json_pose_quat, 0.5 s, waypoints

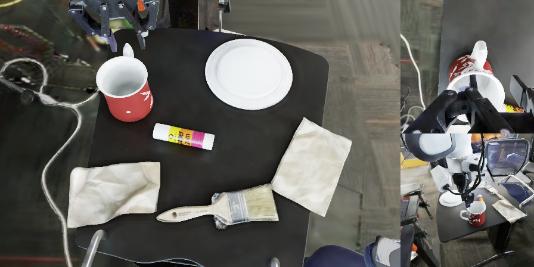R 431 -76 132, 4 4 -100, -14 99 4, 46. Camera 822 62 560, -45 0 -90, -3 100 1
{"arm": {"position": [0.431, -0.076, 0.132], "rotation": [0.021, -0.068, 0.997, 0.020], "gripper": 0.046}}

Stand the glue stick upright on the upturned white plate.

{"arm": {"position": [0.505, -0.019, 0.131], "rotation": [0.071, -0.357, 0.925, 0.110], "gripper": 0.052}}
